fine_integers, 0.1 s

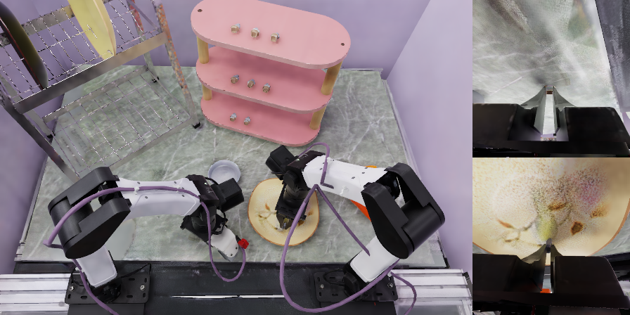R 168 -144 25, 0 0 -100, -39 -92 0, 8. L 161 100 17, 0 1 -100, -81 59 1, 13. Camera -174 7 947, 51 -2 -86, -1 -100 1
16762,-14397,2466,30781,-6282,-68,834,16127,10044,1681,-14195,27988,147,1293

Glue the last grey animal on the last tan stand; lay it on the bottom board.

16633,-14463,3667,30764,-6308,-78,32,16127,10044,1681,-14215,27968,123,752
